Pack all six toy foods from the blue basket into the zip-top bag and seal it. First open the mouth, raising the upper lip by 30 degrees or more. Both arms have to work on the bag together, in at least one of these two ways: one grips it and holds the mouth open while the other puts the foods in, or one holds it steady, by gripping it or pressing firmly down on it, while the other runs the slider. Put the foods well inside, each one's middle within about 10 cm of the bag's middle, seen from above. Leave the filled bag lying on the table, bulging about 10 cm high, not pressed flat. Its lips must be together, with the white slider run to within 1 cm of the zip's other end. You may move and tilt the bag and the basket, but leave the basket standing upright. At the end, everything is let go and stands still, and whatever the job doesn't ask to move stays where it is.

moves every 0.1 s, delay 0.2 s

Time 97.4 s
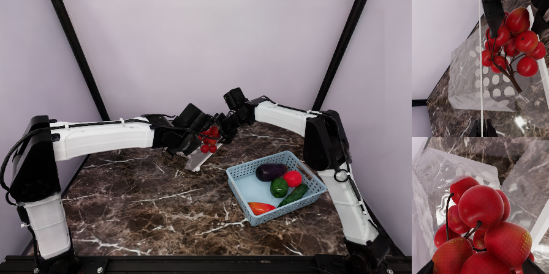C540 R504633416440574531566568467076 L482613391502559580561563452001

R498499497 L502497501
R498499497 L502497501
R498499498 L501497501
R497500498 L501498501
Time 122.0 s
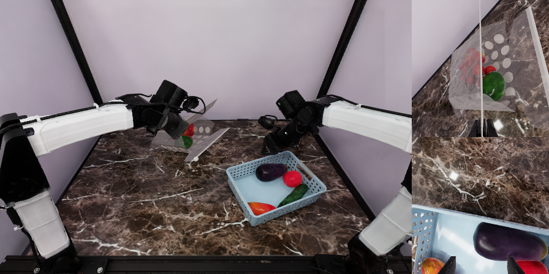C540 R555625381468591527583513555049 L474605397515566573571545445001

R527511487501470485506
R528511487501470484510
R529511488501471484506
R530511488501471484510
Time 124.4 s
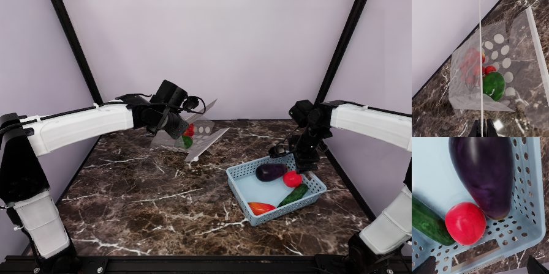C540 R580634374500598518502482598086 L474605397515566573571545445001

R501502495
R500502497
R500502497
hold
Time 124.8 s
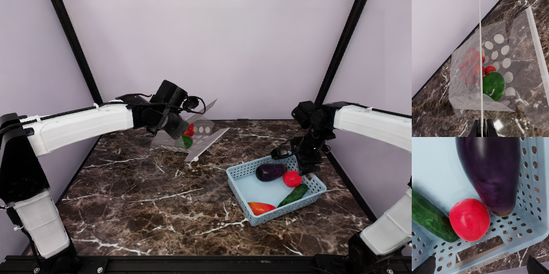C540 R581634373500598517501483598086 L474605397515566573571545445001

hold
hold
hold
R500511498505505499500
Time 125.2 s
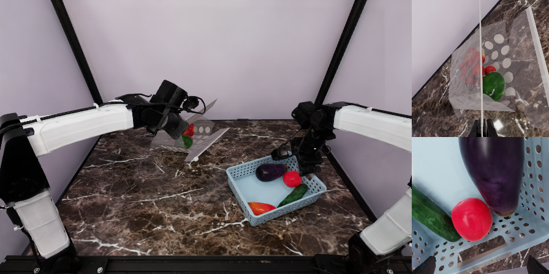C540 R581634372500599516501484599086 L474605397515566573571545445001

R500521496510510499500
R500528498515515499494
R497525507521517499494
R494518518520514501495
R495514523517511502500
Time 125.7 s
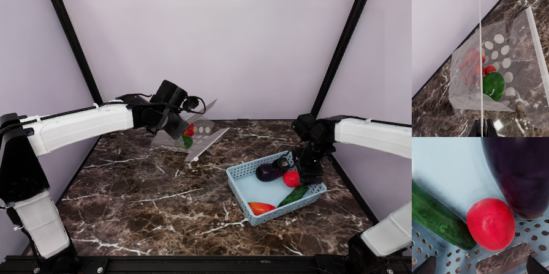C540 R583645366506598521509479597081 L474605397515566573571545445001

R495510526513508502500
R496509524510505502500
R496509519507504501500
R497510515505503501500
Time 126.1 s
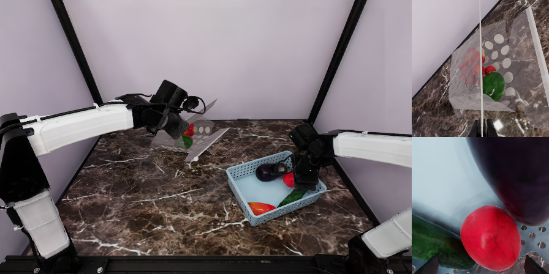C540 R582648369506595529514470594080 L474605397515566573571545445001

R499510513504503501500
R500513511502503500500
R501515508501503500500
R500513506
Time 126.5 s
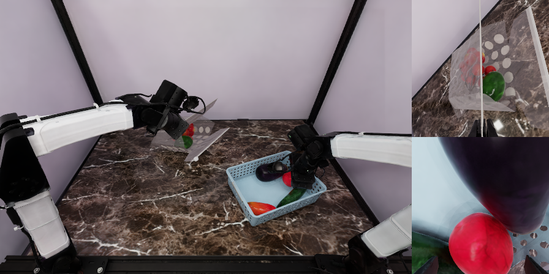C540 R581650372505594533515467593080 L474605397515566573571545445001

R501510503
R502508503
R501505504501502500490
R500504504501502500490
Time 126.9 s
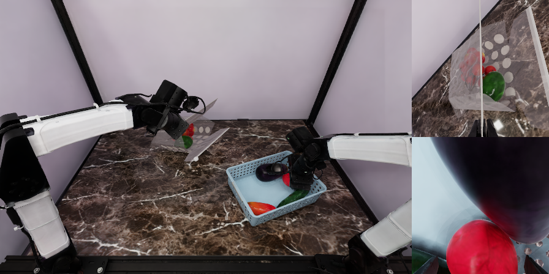C540 R581652372505595532515468593079 L474605397515566573571545445001

R500504504501502500484
R500503504501502500490
R500503502501502500484
R500503502501502500488
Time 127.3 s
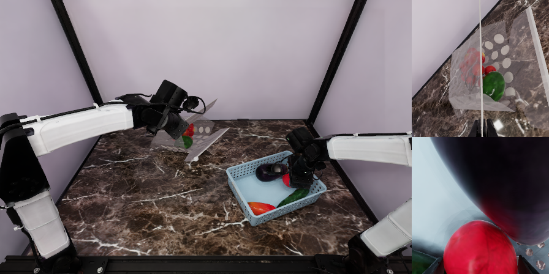C540 R581653372506595532515467593064 L474605397515566573571545445001

R499503502501502500490
R500502502501502500491
R500502502501502500491
R501502502501502500491
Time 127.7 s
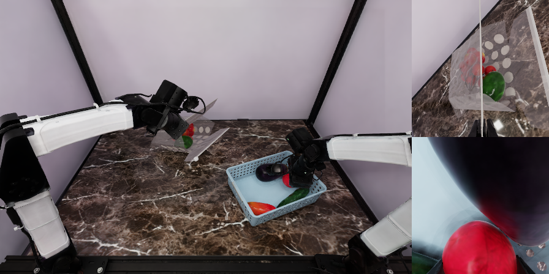C540 R582653372506594532516467593062 L474605397515566573571545445001

R500501502
R500501502
hold
hold
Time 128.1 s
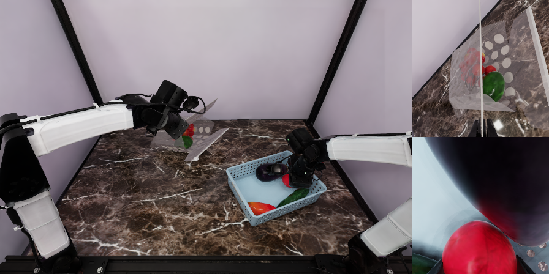C540 R582653372506594532517467593062 L474605397515566573571545445001

hold
hold
hold
hold
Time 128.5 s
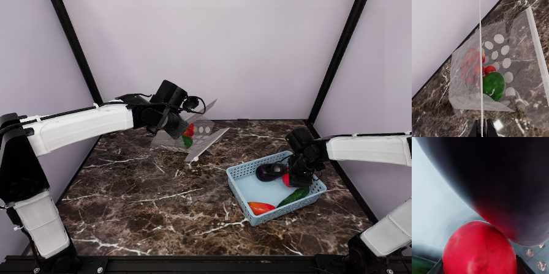C540 R582653372506594533518466592062 L474605397515566573571545445001

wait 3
R497485498
R495470497
R494447496
R493426497
R491413501
R491413499
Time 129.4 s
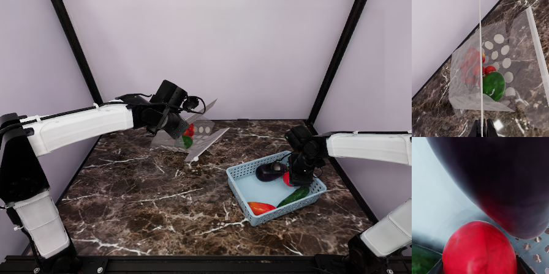C540 R581645372507595531517468593062 L474605397515566573571545445001

R488435496502493500490
R486455494504487500490
R482472497507481501490
R476474504511476502490
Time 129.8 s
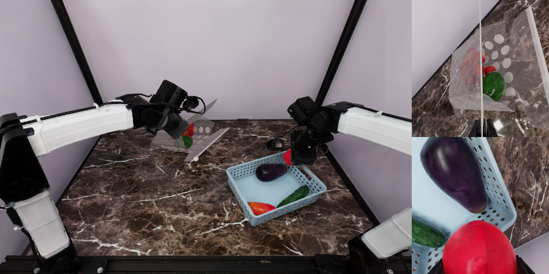C540 R576625376504593537515463592062 L474605397515566573571545445001

R469473511514473504490
R464474516517471505490
R460477518517470506490
R459478519518469506490
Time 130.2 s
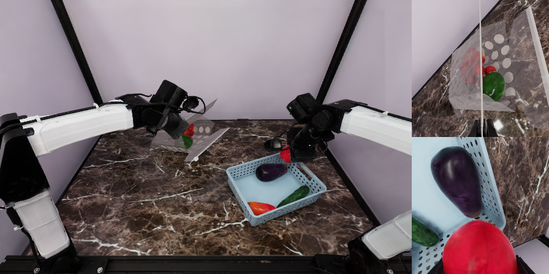C540 R571621377498590544498456590062 L474605397515566573571545445001

R457477520519469507490
R455476522519468507490
R453477523519468507490
R452477525519468507490
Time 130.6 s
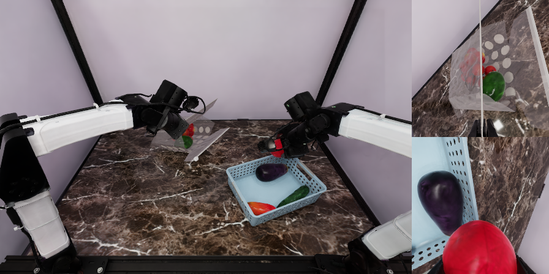C540 R563620383484584552478445581062 L474605397515566573571545445001

R449482527516473506490
R447483529514478505490
R449480528513482505490
R448472532513485506490
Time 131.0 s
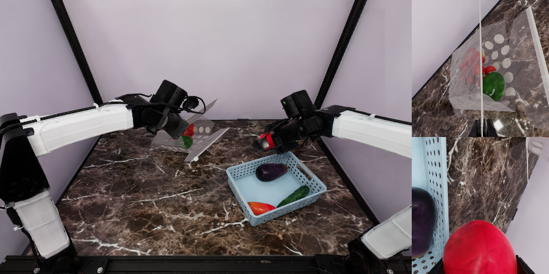C540 R552621389471578555463438569062 L474605397515566573571545445001

R450467534514487507490
R449467536514489507490
R460471526511490507490
R460474525510491506490
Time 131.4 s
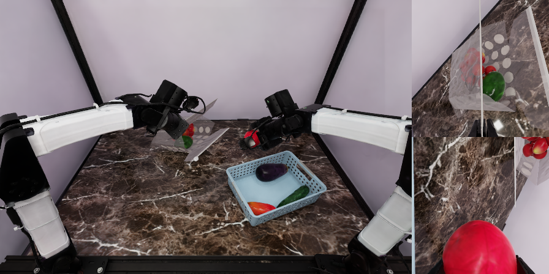C540 R541621398465575556457434561062 L474605397515566573571545445001

R459473527510491506490
R452472533511490506490
R459474526510490506490
R460475525510490505490
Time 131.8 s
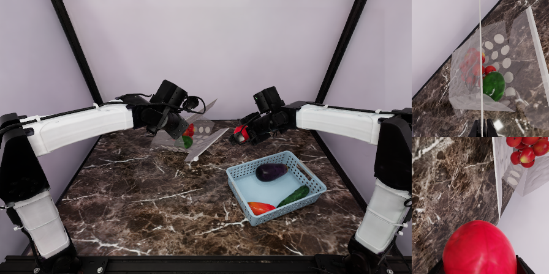C540 R531621406462573557455431557062 L474605397515566573571545445001

R459474525510490505490
R452471531511490506490
R458474523510490506490
R461484519507492505490
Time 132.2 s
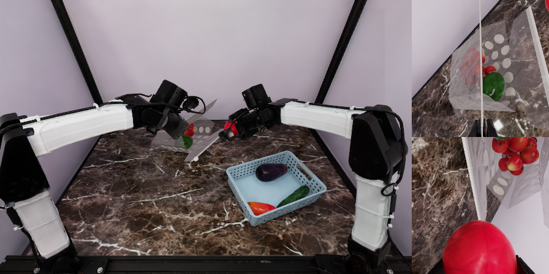C540 R522621415459570559453429552062 L474605397515566573571545445001

R462491518506493504490
R467486516506494505490
R465492515506495504490
R468492514505496504490
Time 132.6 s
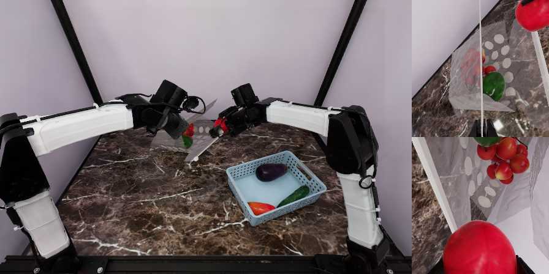C540 R513626421457569558451428549062 L474605397515566573571545445001

R470485516506496505490
R473486515506497505490
R477488511505497504490
R478486511505498504490
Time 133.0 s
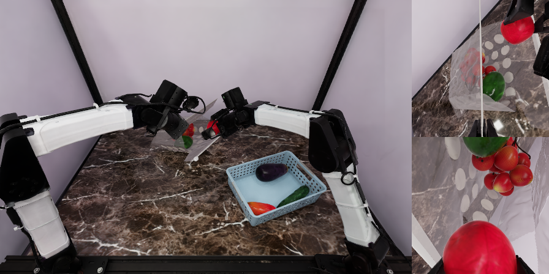C540 R507630425455568558451427548062 L474605397515566573571545445001

R479485509505498504490
R482484507505498504490
R484483505504498504490
R485482506504498504490
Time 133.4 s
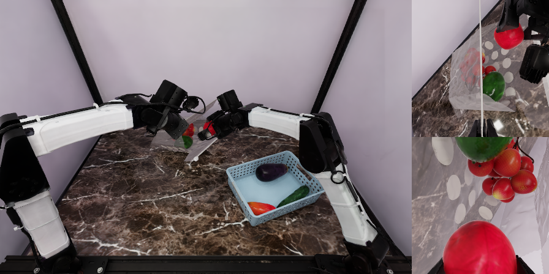C540 R503633427455568558451427547062 L474605397515566573571545445001

R485482506504498504490
R486484505504498504490
R486485504504498504490
R487483503504498504490
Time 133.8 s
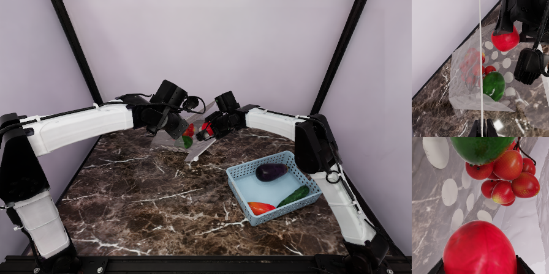C540 R502635429455568558451427547061 L474605397515566573571545445001

R488480503504498504516
R489478503504499504516
R490479503504499504513
R492483502503499503500
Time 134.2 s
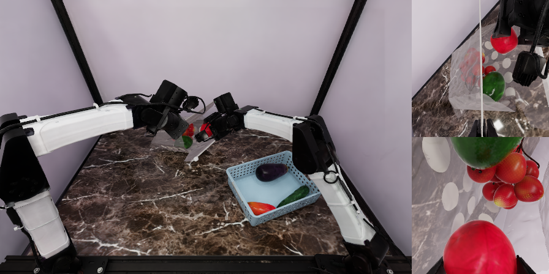C540 R500635429454567559451426546075 L474605397515566573571545445001

R492484501503499503500
R493484501503499503500
R494487500502499502500
R496490500
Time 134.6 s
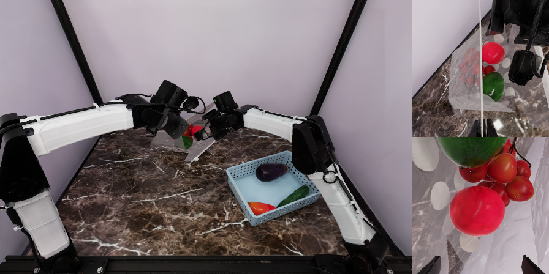C540 R499633430453566559452425545075 L474605397515566573571545445001

R498492500
R501497500
R502501499
R502501499
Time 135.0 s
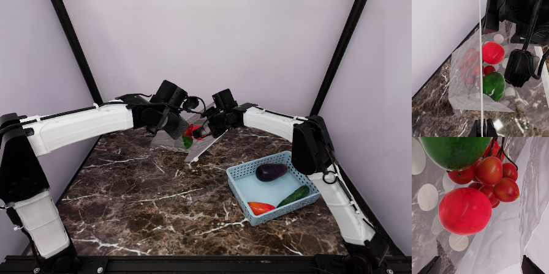C540 R498631430452564560452424543075 L474605397515566573571545445001

R502501499
R502501499
hold
R502501499
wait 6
R500497500
R500497501
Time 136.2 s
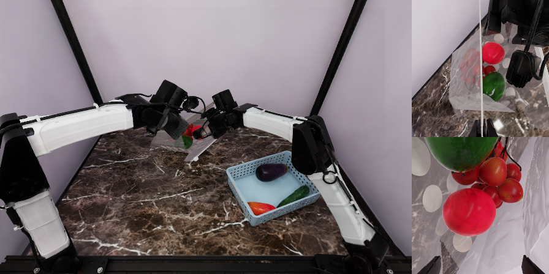C540 R498632430453565560452424544075 L474605397515566573571545445001

R500497501
R508487492
R515477483
R524461472
R526440470504500503500
R528442470503500502500
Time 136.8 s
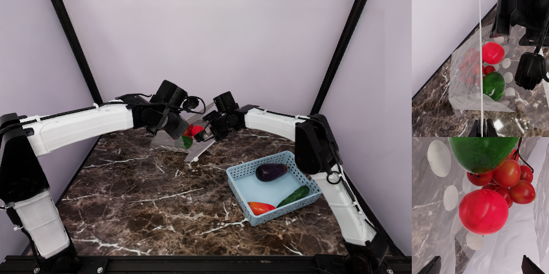C540 R502632424454568557450427547076 L474605397515566573571545445001

R529455471500501500500
R526477475497502497500
R530502474491503492500
R533517472487504488500
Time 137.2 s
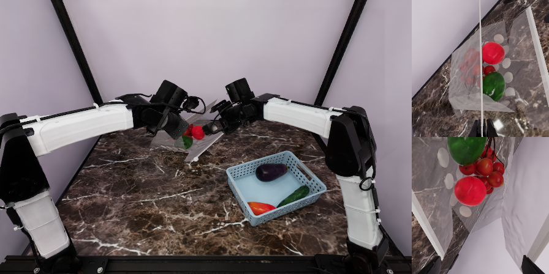C540 R511612414453565559452425545076 L474605397515566573571545445001

R537521472486505487500
R540518469486506486496
R542514469486506487500
R542512470486506487500
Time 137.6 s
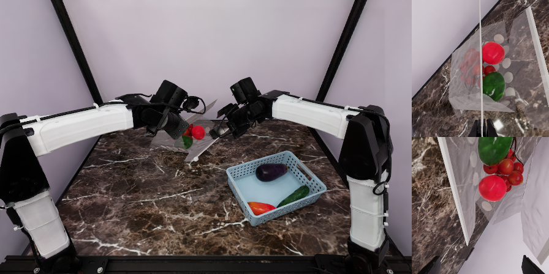C540 R518617406461576552446435554075 L474605397515566573571545445001

R543514469486506486500
R544517468485507485500
R543519467485506485500
R544518467485506485494
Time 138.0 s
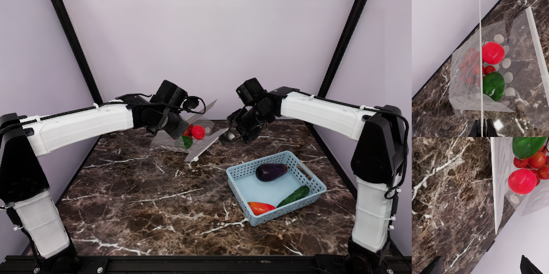C540 R530619396474586543442450565073 L474605397515566573571545445001

R545517466485506485494
R544515467485506485500
R544515466485506485500
R545515465485506485500
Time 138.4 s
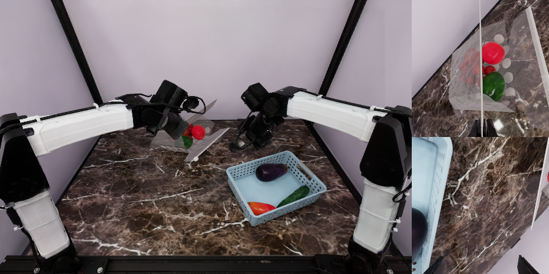C540 R540623387486593533441466573067 L474605397515566573571545445001

R545516465485506485500
R545515464484506485495
R545514464484506485495
R544514464484506485500
